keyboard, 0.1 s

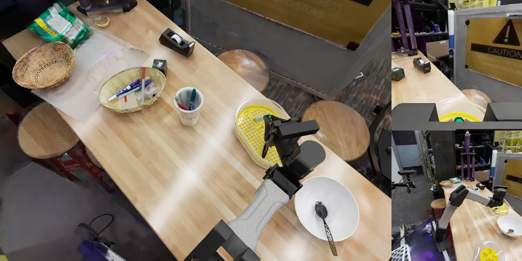R 221 664 354, -19 6 98, 98 -1 19, 16. Camera 786, 0 90 43, 100 0 0

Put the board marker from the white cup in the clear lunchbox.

> d2 f12 s8 k2 j1 x4
